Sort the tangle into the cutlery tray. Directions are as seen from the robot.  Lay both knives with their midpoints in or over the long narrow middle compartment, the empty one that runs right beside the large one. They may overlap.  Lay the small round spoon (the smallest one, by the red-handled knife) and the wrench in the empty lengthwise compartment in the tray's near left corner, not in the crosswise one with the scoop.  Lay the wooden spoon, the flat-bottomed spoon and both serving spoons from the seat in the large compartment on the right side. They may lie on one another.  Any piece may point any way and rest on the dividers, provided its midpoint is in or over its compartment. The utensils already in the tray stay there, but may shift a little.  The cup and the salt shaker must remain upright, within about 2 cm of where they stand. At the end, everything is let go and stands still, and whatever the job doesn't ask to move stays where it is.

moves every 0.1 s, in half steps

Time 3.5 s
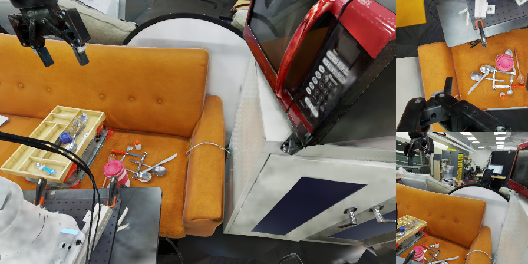C553 R427574344510596474403515518087e391509246

R486528511503500503500
R472556521505500504500
R453596536508498506500
R436626546509500508500
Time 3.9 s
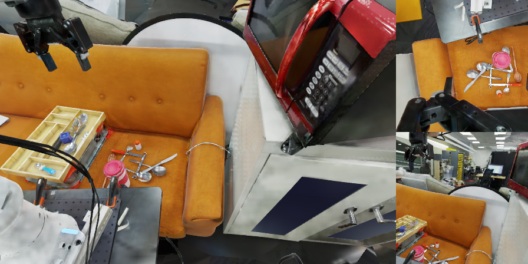C553 R424581348509597477402513517087e391508248

R426642550511500509500
R423648551512500510500
R423648551512502510500
R424646549512502510500
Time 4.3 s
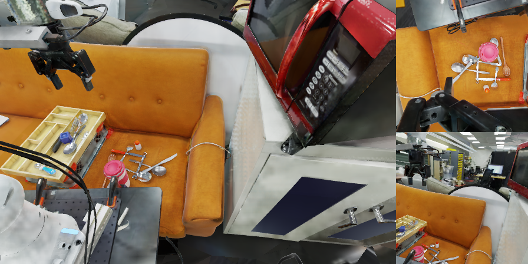C553 R414603356504598483402507516087e393507253

R424646549512502510500
R424644552512500510500
R424646552511500512500
R424646552511500512500
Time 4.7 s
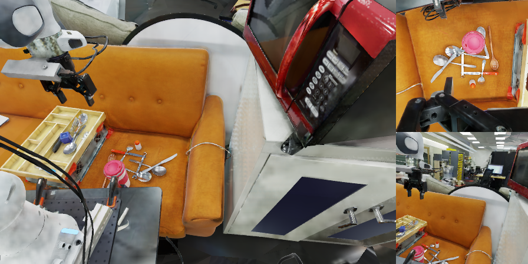C553 R403624364499599489401501515087e394504265

R426644553511502512500
R429642553510502510500
R435630548508500509500
R443618544508498509500
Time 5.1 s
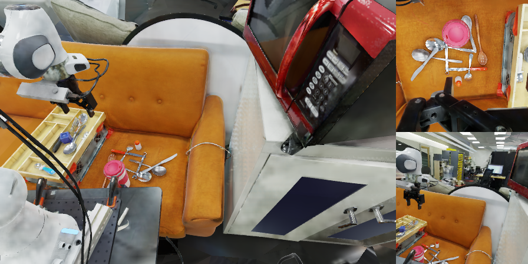C553 R393644371495600495401495515087e394504283

R454596537506498508500
R463578532505498507500
R477546525503498505500
R485522521
